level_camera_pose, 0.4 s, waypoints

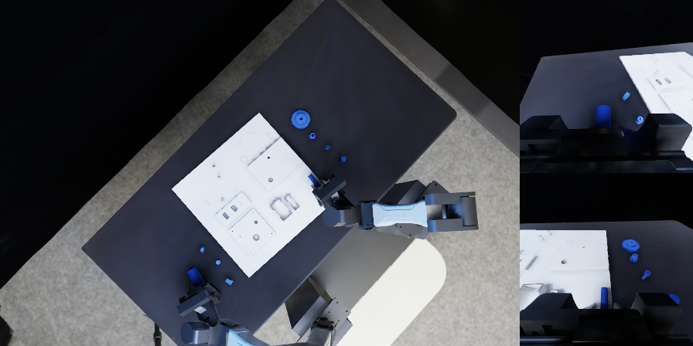R 191 1409 81, -53 51 67, 78 -2 63, 34. L -188 1398 -235, -41 53 74, 86 -5 51, 51. Camera 1428, 0 100 8, 100 0 0
R548852270447551567578498563034 L453850191459553574586495551051

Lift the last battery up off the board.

L455829195463550578590500543035
